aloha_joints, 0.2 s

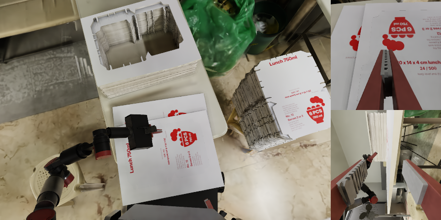R joints 52 -66 -135 -84 26 -56 62, 80 -150 39, 89 46 -1, 0 -1 -100, 44. L joints -114 -71 146 -124 -38 74 4, 375 81 108, 18 -68 -71, -97 -26 0, 0. Camera 199 17 1141, 26 4 -97, 6 -100 -2
[-1.993, -1.245, 2.544, -2.165, -0.671, 1.287, 0.076, 0.00, 0.912, -1.146, -2.353, -1.463, 0.449, -0.972, 1.090, 0.62]

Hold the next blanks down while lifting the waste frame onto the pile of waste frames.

[-1.993, -1.245, 2.544, -2.165, -0.671, 1.287, 0.076, 0.00, 0.969, -1.194, -2.374, -1.377, 0.446, -0.998, 1.101, 0.61]
